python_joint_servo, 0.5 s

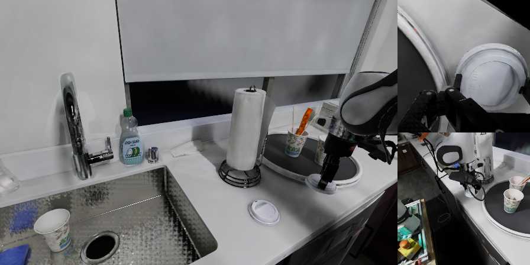R joints -9 -1 5 -148 6 149 -43, 451 -27 77, 3 5 -100, -55 84 3, 75. Camera 143 553 461, 83 -36 -42, -37 -93 5
arm.servo_j([-0.160, -0.017, 0.088, -2.576, 0.103, 2.597, -0.745])
arm.gripper.move(0.075)

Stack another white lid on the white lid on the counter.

arm.servo_j([-0.069, -0.008, 0.192, -2.592, 0.067, 2.664, -0.458])
arm.gripper.move(0.065)
